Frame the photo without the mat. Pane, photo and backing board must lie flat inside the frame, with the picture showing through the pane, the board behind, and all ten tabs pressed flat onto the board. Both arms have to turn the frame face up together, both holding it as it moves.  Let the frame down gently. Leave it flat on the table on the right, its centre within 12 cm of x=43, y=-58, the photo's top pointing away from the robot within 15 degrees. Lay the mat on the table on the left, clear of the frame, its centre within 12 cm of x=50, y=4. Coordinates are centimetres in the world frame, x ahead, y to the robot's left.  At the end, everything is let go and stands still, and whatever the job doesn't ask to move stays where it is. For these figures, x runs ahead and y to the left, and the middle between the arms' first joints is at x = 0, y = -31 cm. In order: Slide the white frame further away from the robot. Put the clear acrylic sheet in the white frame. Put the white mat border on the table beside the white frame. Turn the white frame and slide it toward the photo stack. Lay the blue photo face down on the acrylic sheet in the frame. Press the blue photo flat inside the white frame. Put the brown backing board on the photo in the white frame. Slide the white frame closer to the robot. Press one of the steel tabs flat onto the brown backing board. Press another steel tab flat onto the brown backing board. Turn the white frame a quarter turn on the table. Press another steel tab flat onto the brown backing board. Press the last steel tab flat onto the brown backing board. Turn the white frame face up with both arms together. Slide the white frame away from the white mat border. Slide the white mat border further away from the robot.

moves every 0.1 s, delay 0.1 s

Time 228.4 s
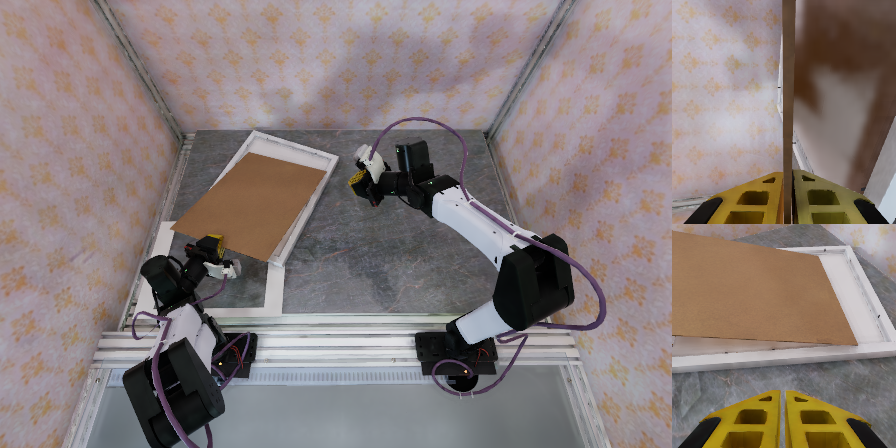C561 R510662374423550540546501589000 L423686348533521592501597478004

L487486506507494507497
L487487506507494507497
L488488506506494506497
L489488505506495506497
L492489504506497505497
L494489504505498504497
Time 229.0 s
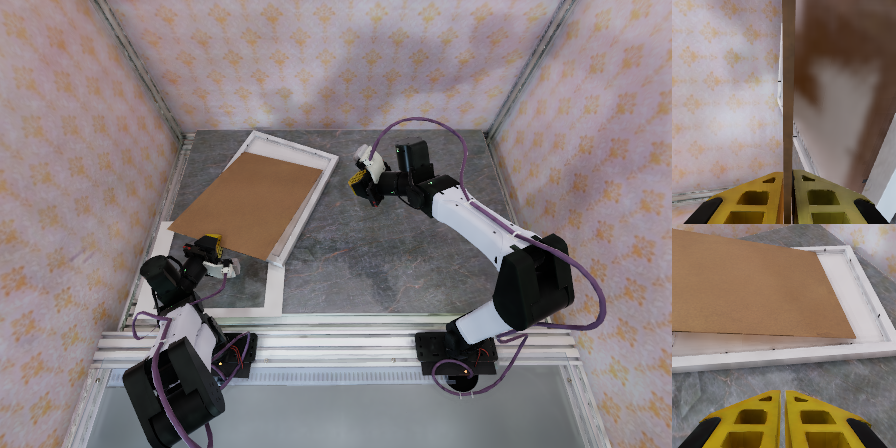C561 R510662374423550540546501589000 L421686349531521593500598478004

L494489504505498504497
L495491503504498504497
L496494502503499502497
L501498501
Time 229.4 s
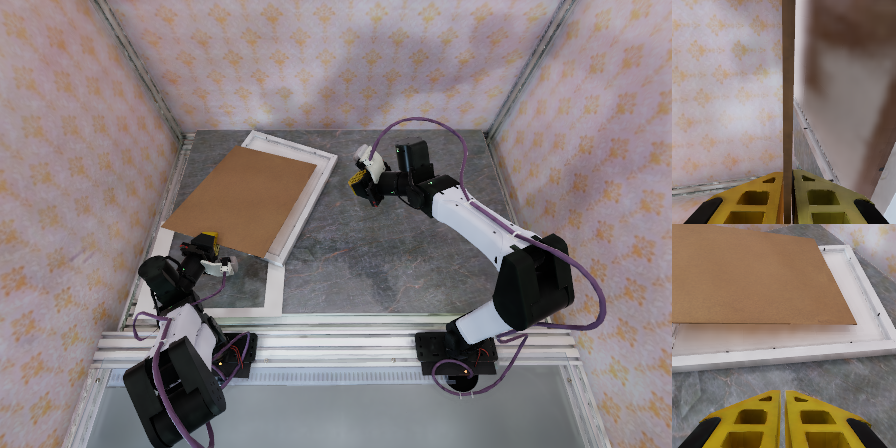C561 R510662374423550540546501589000 L419684350526518595496598483004

L504499500
L505501500
L505501499499502498497
L505501499
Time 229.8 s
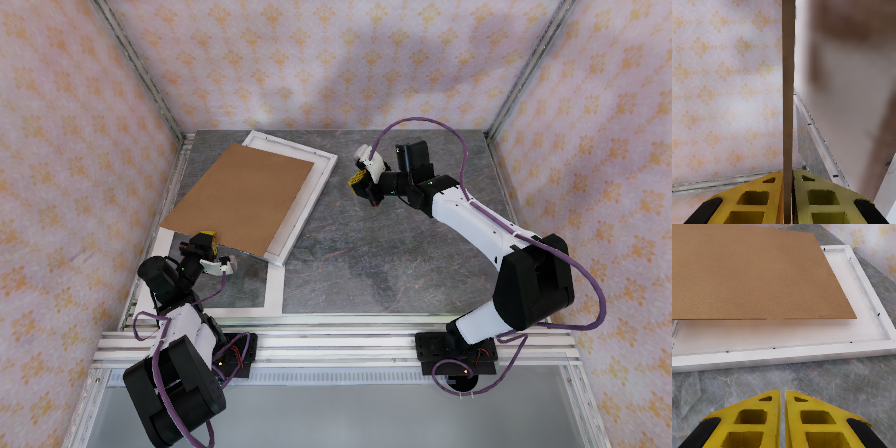C561 R510662374423550540546501589000 L418684350526517595496599483004

L504501499
L503501499
L503501499
L502500500
L502500500
hold
